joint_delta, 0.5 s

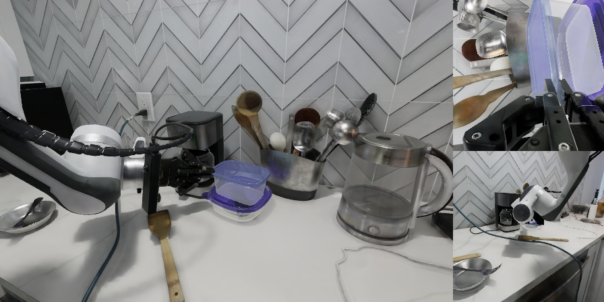R joints -13 12 18 -128 -124 125 55, 684 -78 121, 77 -60 -20, -16 12 -98, 10. Camera 242 -422 400, 78 51 -36, 53 -84 -3

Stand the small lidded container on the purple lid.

R499500500500502503499526
